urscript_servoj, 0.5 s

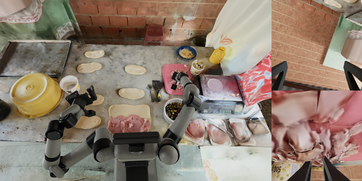R joints 58 164 44 -72 -9 -20 -24, 611 -407 40, 49 -30 -82, 52 86 0, 17. L joints 34 67 127 -140 19 -48 -78, 275 255 445, 94 -1 -34, -11 94 -33, 89. Camera -133 16 1102, 51 -3 -86, -5 -100 1
servoj([1.0183, 2.8567, 0.7659, -1.2499, -0.1617, -0.3431, -0.4231]) # right
rq_move(207) # right
servoj([0.5912, 1.1676, 2.2147, -2.4451, 0.3269, -0.8460, -1.3625]) # left
rq_move(4) # left

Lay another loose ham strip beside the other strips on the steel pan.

servoj([0.7638, 2.6503, 0.6951, -1.4836, -0.1424, -0.4302, -0.5547]) # right
rq_move(214) # right
